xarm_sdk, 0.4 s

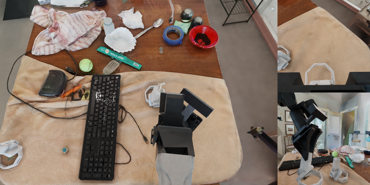R 230 -174 170, 18 -59 -78, -91 -40 10, 24. Camera 155 -3 767, 38 -14 -91, -35 -94 0
arm.set_servo_cartesian([230.2, -173.9, 170.2, 172.7, -37.7, -61.6])
arm.set_gripper_position(280)

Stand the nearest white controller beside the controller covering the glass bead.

arm.set_servo_cartesian([230.3, -174.9, 182.5, 172.8, -39.7, -62.3])
arm.set_gripper_position(0)
